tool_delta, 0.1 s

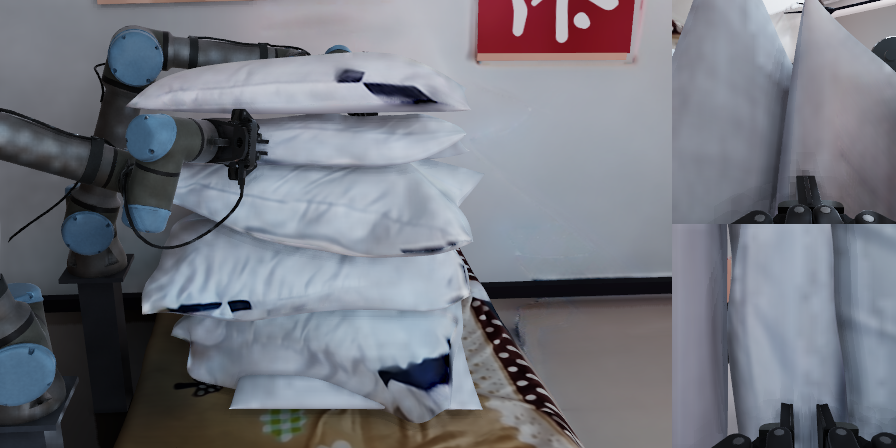R -139 367 1395, 52 28 80, -6 96 -29, 17. L 90 390 1605, 28 39 -88, 3 -92 -39, 0. Camera 950, 0 35 94, 100 0 0

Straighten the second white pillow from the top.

R500500499500500500483 L502503506500500500500
